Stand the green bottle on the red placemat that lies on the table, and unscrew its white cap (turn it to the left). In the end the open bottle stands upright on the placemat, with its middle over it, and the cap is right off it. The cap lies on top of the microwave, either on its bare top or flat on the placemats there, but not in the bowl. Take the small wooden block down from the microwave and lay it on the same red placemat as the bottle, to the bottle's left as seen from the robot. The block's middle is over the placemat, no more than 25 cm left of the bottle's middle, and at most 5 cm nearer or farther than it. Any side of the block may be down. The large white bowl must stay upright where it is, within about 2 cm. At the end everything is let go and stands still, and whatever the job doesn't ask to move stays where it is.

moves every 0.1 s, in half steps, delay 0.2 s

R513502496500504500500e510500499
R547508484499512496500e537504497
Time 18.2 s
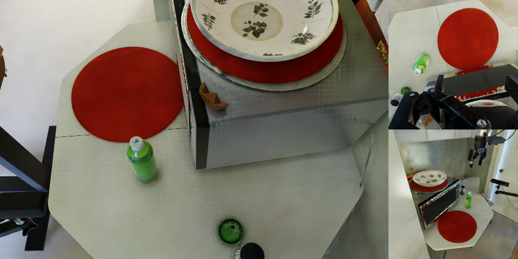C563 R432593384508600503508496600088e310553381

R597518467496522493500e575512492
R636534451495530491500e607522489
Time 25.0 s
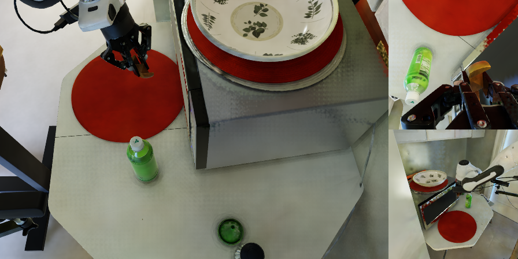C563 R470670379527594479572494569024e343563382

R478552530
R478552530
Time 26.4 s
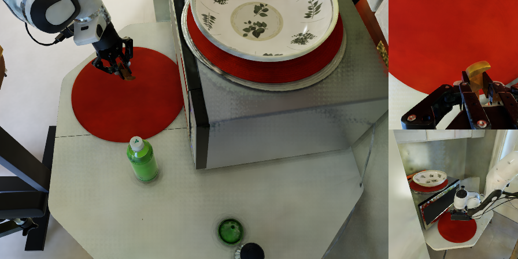C563 R451710405527594479572494569024e352571392

R489546520
R496534514
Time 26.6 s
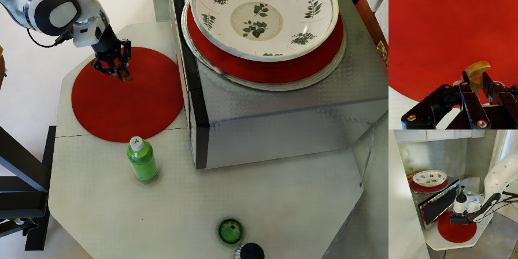C563 R448715408527594480572494569024e354573394

R500526508
R500522506
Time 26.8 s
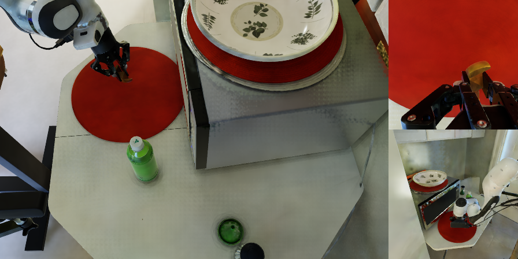C563 R447720410527594480572494569024e356575396

R499522504
R503518503
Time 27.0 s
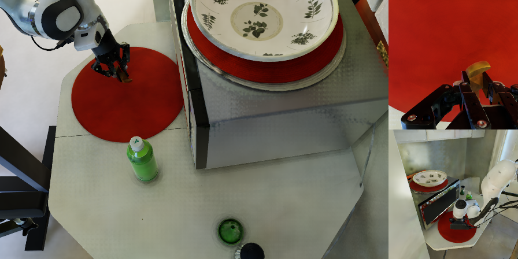C563 R446722411527594480572494569024e357576397

R504512501
R504512501
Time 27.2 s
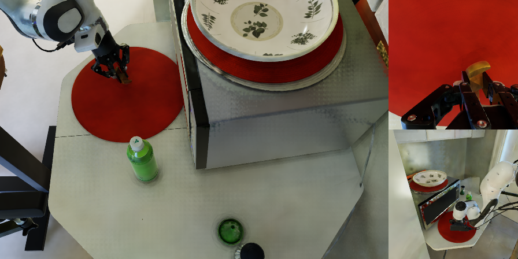C563 R446724412527594480572494569024e358577398

R502514501
R502514501
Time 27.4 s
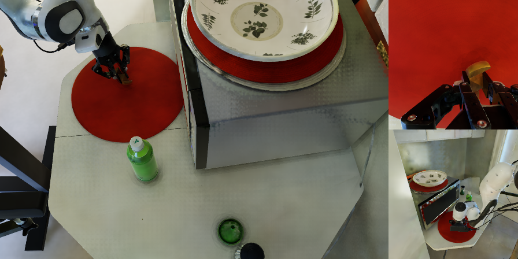C563 R446725412528594480572494569024e359578399

R504510501
R506504498499500498535
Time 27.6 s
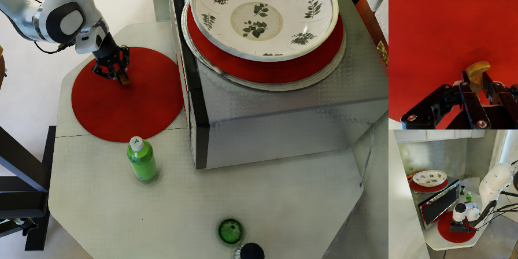C563 R445727413527594480572494569024e359579399

R508500498499500498535
R505500496499502498535
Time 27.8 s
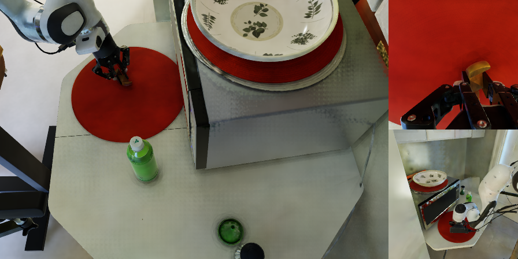C563 R445727413528594480572494569024e360579400

R503500497500502500527
R503502497500500500518
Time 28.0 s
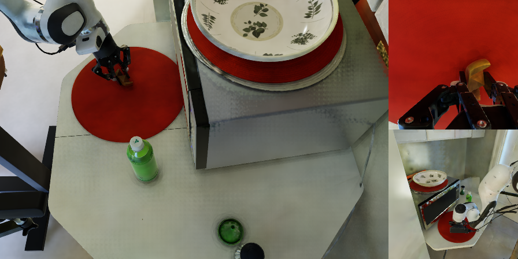C563 R446727413528594480572493569040e360579400

R503502497500500500509
R503500497
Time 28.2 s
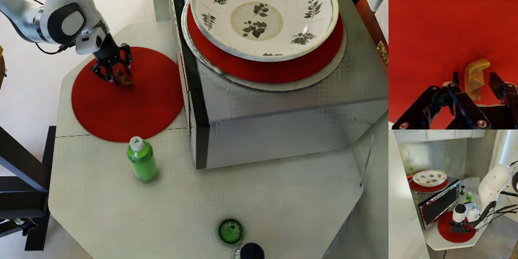C563 R446727413528594480572494569058e360579400

hold
hold
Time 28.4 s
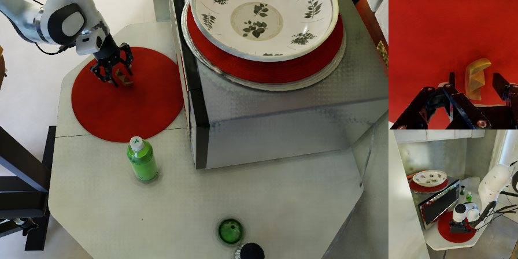C563 R446727412528594480572493569059e360579400

hold
hold
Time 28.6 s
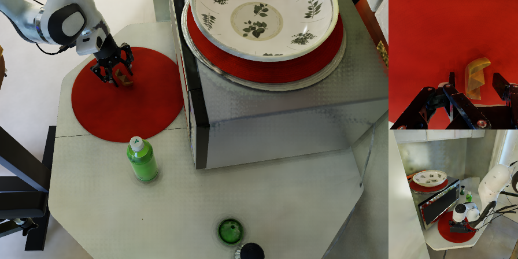C563 R446727412528594480572493569059e360579400

R493472504
R484442509
R488418481504516501500
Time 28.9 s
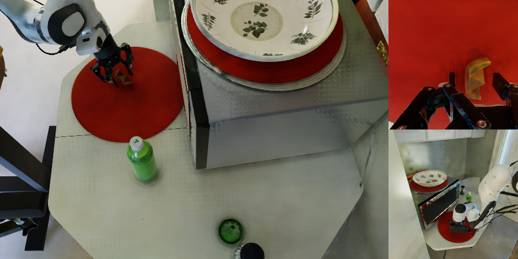C563 R446726413528594480572493569059e358578399

R499418448511528503500
R517436424516532504500
